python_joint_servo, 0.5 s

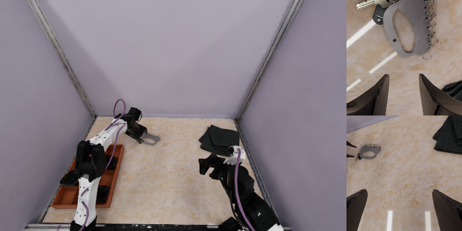R joints 27 33 46 -30 16 30, 234 -222 269, 94 16 -29, 3 -91 -41, 93. L joints -16 129 116 -56 0 -77, 489 129 93, 34 -10 -94, 81 -47 34, 40. Camera -68 -52 857, 70 -1 -71, 1 -100 2
right.servo_j([0.472, 0.571, 0.799, -0.523, 0.288, 0.518])
right.gripper.move(0.093)
left.servo_j([-0.275, 2.252, 2.024, -0.971, 0.006, -1.338])
left.gripper.move(0.040)

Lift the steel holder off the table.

left.servo_j([-0.250, 2.460, 2.360, -1.229, 0.012, -1.486])
left.gripper.move(0.031)
